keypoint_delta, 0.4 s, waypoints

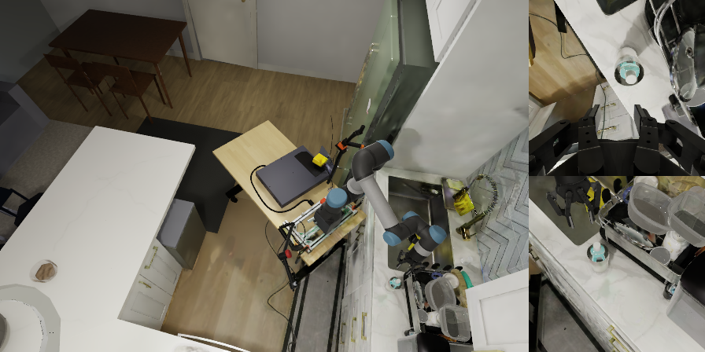R 734 1495 394, -27 90 -34, 77 -1 -64, 42. Camera 1732, 0 84 55, 100 0 0

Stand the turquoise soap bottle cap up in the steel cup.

R499498500496500502503501496
